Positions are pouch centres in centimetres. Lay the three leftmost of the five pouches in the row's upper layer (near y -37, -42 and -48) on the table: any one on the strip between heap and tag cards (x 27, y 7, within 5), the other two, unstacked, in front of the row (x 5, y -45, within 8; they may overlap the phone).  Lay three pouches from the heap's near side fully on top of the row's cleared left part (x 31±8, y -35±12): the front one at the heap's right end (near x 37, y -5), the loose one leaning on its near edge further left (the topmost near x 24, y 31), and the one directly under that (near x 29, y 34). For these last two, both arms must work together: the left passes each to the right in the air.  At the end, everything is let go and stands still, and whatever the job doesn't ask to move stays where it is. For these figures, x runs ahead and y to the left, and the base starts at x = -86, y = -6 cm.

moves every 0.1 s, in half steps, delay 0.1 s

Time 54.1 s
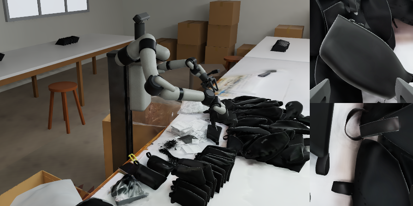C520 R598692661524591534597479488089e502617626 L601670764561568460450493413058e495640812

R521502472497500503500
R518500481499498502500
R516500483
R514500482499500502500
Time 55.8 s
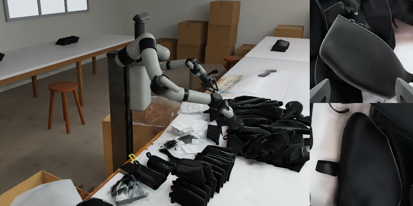C520 R603694653520593532598482490089e509618631 L601670764561568460450493413058e495640812

hold
R506518507501500502500
R511536512
R512544522502498501500
R513544527
R507530519
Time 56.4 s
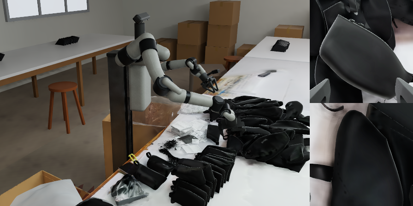C520 R606701655519593532598484491089e512621635 L601670764561568460450493413058e495640812

R507524517
R509524512
R507528513
R504516514
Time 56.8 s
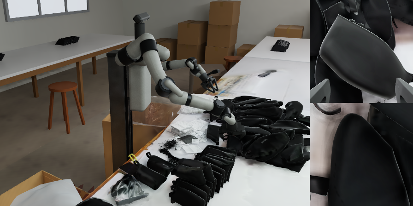C520 R607707656519593532598484491089e514623638 L601670764561568460450493413058e495640812

R501514510502498491500
R501512502500498484500
R494518502498500484500
R490518501498500486500
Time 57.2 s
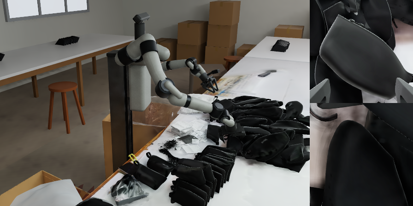C520 R608708658526591533597475491089e513626639 L601670764561568460450493413058e495640812

R488520501499500488500
R485522504499500490500
R487516505498498492500
R489510505
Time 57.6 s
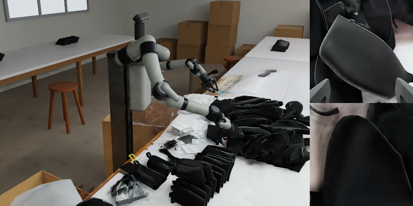C520 R607711657533589531594468491089e510627638 L601670764561568460450493413058e495640812

R493506504
R495502503
R495502503
R495502503
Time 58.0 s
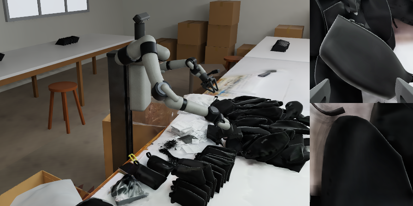C520 R606711658533589531594468491089e509628637 L601670764561568460450493413058e495640812

R497502503
hold
hold
hold
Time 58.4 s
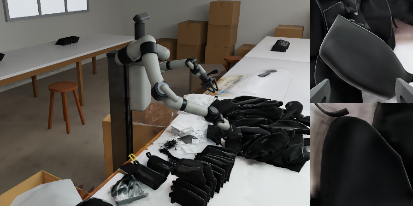C520 R606712658533589531594468492089e509628637 L601670764561568460450493413058e495640812

R500500500500500500460
R500498500500500500460
R500500500500500500460
R500498500500500500460
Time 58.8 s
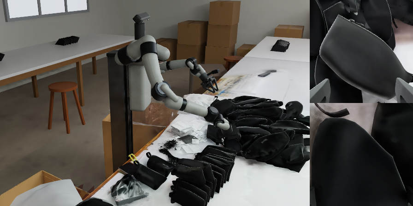C520 R605712658533589531594468492075e509628637 L601670764561568460450493413058e495640812

R502498499500502500460
hold
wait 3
R492468502
R486438504
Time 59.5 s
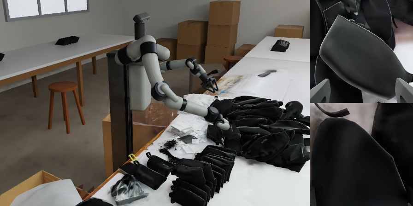C520 R605711659533589531594468491075e507627635 L601670764561568460450493413058e495640812

R484436496
R486436477502512501490
R481436474507524504490
R476438471509530504490 Le503486512
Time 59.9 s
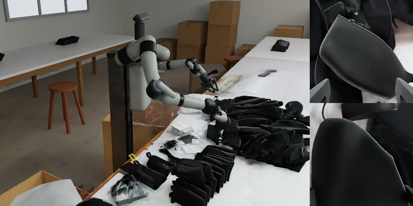C520 R601698658535588532593469482075e501622628 L601670764561568460450493413058e495639812

R477440467511534503490 Le504482514
R481442458513536503490
R485444450511536501490
R485458444508536500490
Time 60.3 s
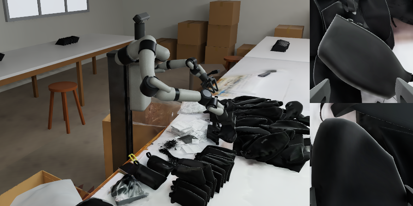C520 R598686652541586530587474457075e494617622 L601671764561568459450493414058e496638813

R486466448508536500490
R488474445507538496490
R490476445505538495490
R489484443505538495490 Le503484512
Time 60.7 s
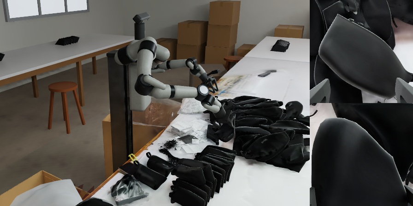C520 R595680642550584523572475435075e488615619 L601671764561568459450493414058e496637814

R491486440505538495490 Le503484512
R490488439505538495490
R490490439505538495490
R490490439505538495490
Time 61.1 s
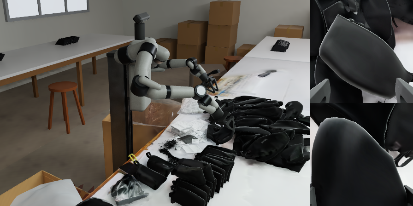C520 R594678630558581511550476417075e484616618 L601671764561568460450493414058e496636815

R488492439505538495490
R486492440505536495490
R484494440505536495490
R481494443505538495490 L497502505487494505500
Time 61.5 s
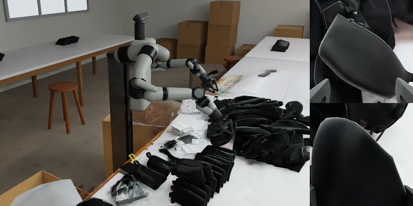C520 R591677618562578498525478406074e480620618 L601671764561568459450493414058e496636814

R479496445505538495490e483540513 L496506509474490513500e490508494
R475500443503536503490e492538517 L495510514469486514500e487512491
R470504442503536512490 L494508510469488514500
R469502438503536512490 L494508508468488513500
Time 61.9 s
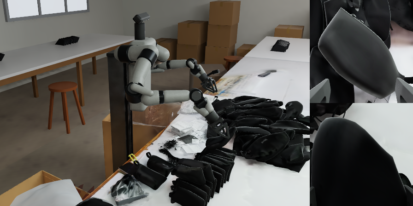C520 R585678606557581484501480402074e478626620 L601672767559565452459473413058e494638813

R467498428501538510490 L494506510470488512500
R481498458502522506490e509532520 L495504505482492509500
R478504462502522508490e513538527 L497504503482492509500
R470508456503530510490 L495504503474490511500
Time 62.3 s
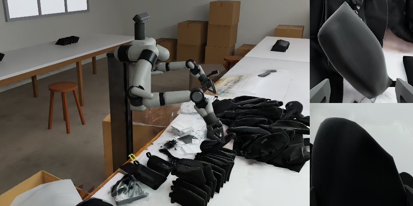C520 R580677595547584473483478404074e480630623 L600674768558561446468456416058e492642810

R476506465502522506490 L497504505482494509500
R475504461502522506490 L499502504482494509500
R466502449501530510490e527530530 L501500502474490511500
R472504458502524508490e527530530 L499502502481492507500
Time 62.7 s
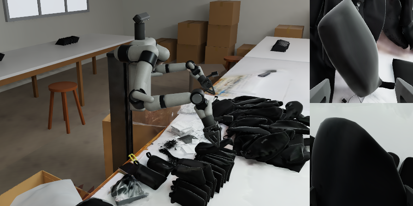C520 R572679585534587463466475409074e483636627 L600675770558556441478441422058e491644808

R482504470503522505490 L499504502481492507500
R470506456502530508490 L498504501474490511500
R474500457500524506490 L499506502482492509500
R481508466501520504490 L499504498484494508500
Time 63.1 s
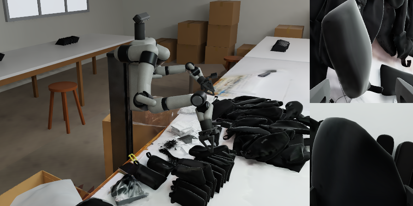C520 R566681578523589460453474415074e489639632 L599676772559552438487430430058e491647805

R478518464502522506490e535508524 L501502496478494510500
R476518465500520508490e533508524 L500504500482494509500
R493522487504508501490 L504512493491496504500
R500522492 L507518488
